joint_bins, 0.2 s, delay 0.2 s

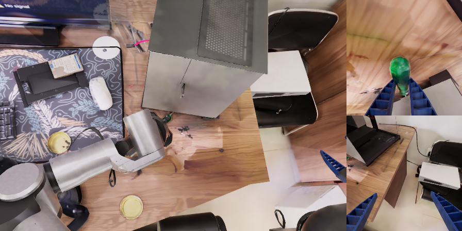R joints 48 -36 -48 -124 74 -57 35, 237 -421 203, 76 29 -58, 34 -94 -2, 102. L joints -48 48 -64 -108 -139 -60 72, 385 74 21, 33 -25 -91, 78 61 12, 23. Camera 169 191 866, 28 -19 -94, -11 -98 16

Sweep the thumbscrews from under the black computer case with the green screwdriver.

128 128 128 128 128 128 128 255 121 133 121 135 142 144 164 0
